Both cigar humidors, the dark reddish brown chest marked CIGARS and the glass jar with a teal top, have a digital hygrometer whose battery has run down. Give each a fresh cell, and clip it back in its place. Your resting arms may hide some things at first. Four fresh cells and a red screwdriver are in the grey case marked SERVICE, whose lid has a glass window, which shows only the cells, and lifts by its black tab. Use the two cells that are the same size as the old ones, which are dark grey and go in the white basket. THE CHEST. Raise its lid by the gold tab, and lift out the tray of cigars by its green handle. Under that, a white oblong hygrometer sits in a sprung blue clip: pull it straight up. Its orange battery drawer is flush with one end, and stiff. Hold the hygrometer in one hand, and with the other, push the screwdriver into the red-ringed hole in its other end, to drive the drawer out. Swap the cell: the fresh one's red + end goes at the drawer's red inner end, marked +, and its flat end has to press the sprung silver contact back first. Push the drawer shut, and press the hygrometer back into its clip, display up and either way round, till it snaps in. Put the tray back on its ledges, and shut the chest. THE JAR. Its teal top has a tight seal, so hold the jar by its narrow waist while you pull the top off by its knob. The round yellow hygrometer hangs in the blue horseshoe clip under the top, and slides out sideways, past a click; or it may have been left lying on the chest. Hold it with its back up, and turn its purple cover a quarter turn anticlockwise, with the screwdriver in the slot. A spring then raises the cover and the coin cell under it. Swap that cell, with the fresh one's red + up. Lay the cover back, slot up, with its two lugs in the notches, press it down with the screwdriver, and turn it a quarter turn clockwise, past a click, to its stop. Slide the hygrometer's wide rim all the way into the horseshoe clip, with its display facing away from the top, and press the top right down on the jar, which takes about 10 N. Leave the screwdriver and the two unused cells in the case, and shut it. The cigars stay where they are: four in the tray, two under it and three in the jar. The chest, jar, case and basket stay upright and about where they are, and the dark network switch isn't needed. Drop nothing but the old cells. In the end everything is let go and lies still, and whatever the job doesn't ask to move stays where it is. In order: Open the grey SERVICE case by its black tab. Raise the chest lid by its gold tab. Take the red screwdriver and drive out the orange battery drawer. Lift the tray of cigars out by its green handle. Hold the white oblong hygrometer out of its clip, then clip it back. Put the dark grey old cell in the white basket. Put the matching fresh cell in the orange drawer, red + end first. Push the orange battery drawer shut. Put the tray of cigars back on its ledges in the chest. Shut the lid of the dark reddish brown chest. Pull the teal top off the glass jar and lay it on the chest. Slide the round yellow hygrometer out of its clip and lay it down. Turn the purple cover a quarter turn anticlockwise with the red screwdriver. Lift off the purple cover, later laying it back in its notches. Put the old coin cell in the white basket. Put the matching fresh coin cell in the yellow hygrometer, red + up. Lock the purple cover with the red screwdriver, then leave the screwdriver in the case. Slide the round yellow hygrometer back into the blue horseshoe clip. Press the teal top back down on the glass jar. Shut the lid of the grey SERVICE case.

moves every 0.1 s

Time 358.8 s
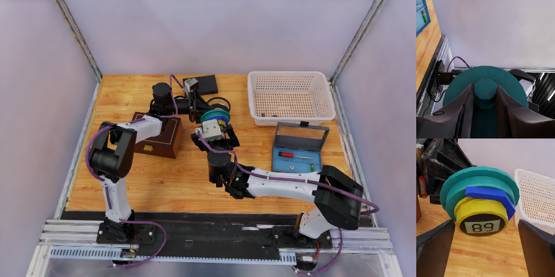C559 R503680371493502600596475507076 L505682384600498504498400503024

R498500478500497500500 L500500498
R500500481 L499500498
R504502483
R507504486
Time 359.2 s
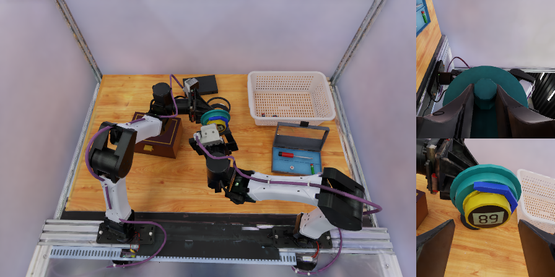C559 R502679367492502600597476508076 L505682384600498504498400503024

R506505485
R505505484
R505504485
R505505485
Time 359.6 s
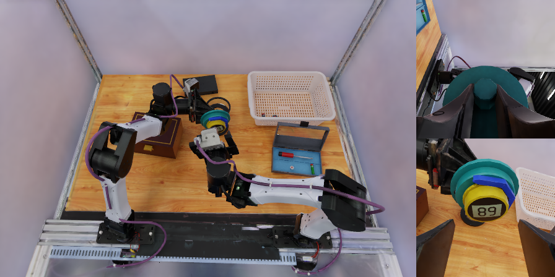C559 R502678364492501600597476508076 L505682384600498503498400503024

R505505486
R505506489500498498500
R505506492500498498500
R504506495
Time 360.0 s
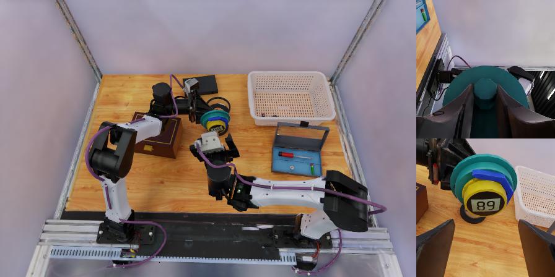C559 R503679362492502600597475508076 L505682384600498503498400503024

R503504495
R503503496
R502502496
R500500497
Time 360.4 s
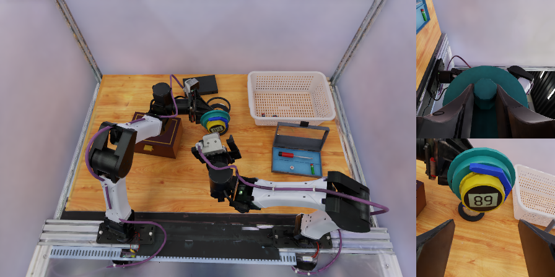C559 R504680361492502600596474509076 L505682384600498503498400503024

R498499499
R498500500
hold
hold
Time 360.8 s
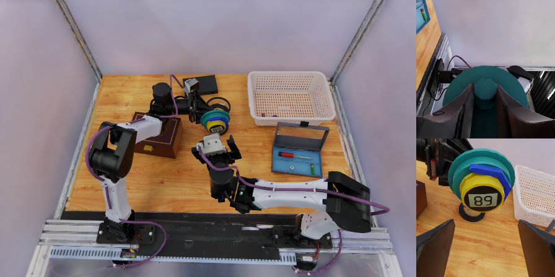C559 R504680360491501600596475509076 L505682384600498503498400503024

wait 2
R514499504497500500500 L501500503506500501490
R529499507495501501500 L501500507511500501490
R543499509493502501500 L502500510515500502490
R538501510493503501500 L502499510513500501490
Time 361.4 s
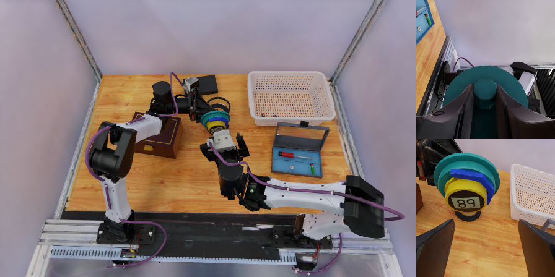C559 R509677361490503599597477510076 L505682384600498503498400496024

R537507511491503499500 L502500511514500502490
R535514512489502497500 L502504512514501502490
R541515514488502497500 L502504514515501503490
R535511510490502499500 L502505513512501502490
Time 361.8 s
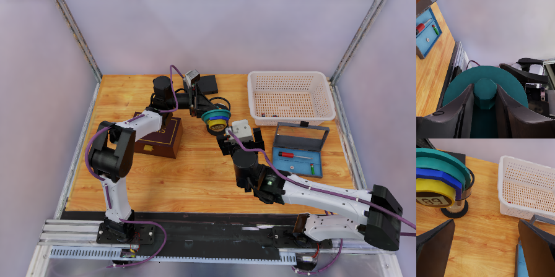C559 R523676366494510599598480508076 L506680387600498502499403478024

R534510510489502500460 L501508513512500503490
R534513512488502499460 L501510513512500503490
R540512517486503499460 L501509515514500503490
R532507513489502500462 L500507514512500503490
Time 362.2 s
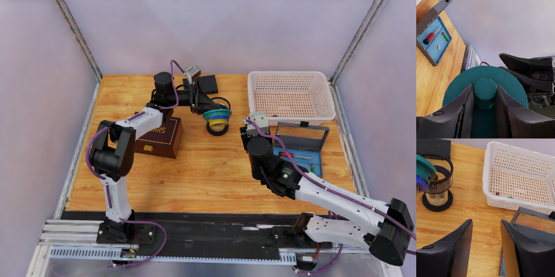C559 R534678369497518598598480506033 L506680389600500501500406467024

R529501514489501503467 L500507515512500503490
R527498517488501504484 L500507515513500503490
R534497522487502505500 L500508517514500503490
R527497518489502504500 L500508515511500502490
